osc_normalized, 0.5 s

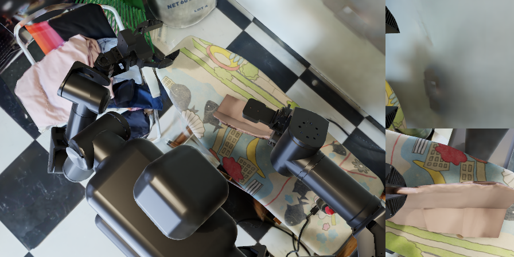R 347 -92 170, -5 -2 -100, 95 30 -5, 9. L 372 335 193, 93 -26 -24, -28 -96 -4, 94. Camera 77 -18 1221, 12 11 -99, 69 -73 0

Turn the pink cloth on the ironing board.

[-0.109, 0.024, -0.120, 0.009, -0.016, -0.008, 1.00, 0.000, 0.000, 0.000, 0.000, 0.000, 0.000, -1.00]
